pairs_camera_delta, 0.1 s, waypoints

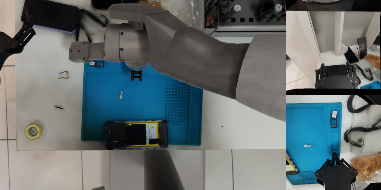R -13 -78 605, 1 -1 100, 4 -100 -1, 2. L -263 -157 460, 25 -93 28, 97 25 -5, 72. Camera 618, -1 1 -100

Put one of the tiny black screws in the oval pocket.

R: position x=+0 y=+0 z=-2 rotation rx=+0.1 ry=-0.7 rz=+0.6 grip=+9
